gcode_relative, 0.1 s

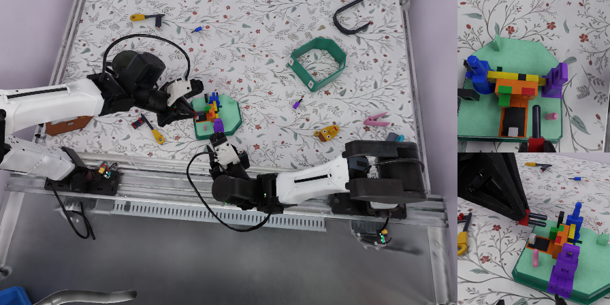R 107 30 92, 79 52 -33, 55 -83 2, 35. L 195 109 97, 11 -69 -72, -95 -29 14, 10. Camera -154 -21 854, 31 2 -95, 8 -100 1

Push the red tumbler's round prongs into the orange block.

T1 G91 G1 X0.0 Y0.0 Z0.0 A0.0 B0.0 C0.0 S36.2
T2 G91 G1 X-0.2 Y1.1 Z-3.2 A0.3 B-1.1 C-0.4 S0.0
